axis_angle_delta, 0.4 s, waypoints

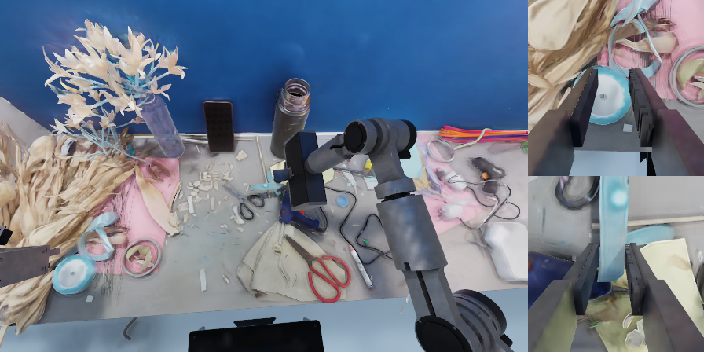R 548 -71 60, 17 25 -95, 98 4 19, 18. L 391 411 138, 29 1 -96, 2 -100 -1, 21. Camera 306 22 622, 43 -8 -90, -7 -100 6

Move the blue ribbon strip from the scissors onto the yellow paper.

right position: 3.0 -6.2 -0.1; rotation: 0.00 0.00 -1.00 29.6; gripper: 0.0
left position: 0.0 0.0 0.0; rotation: 0.52 -0.13 -0.84 0.1; gripper: 2.0
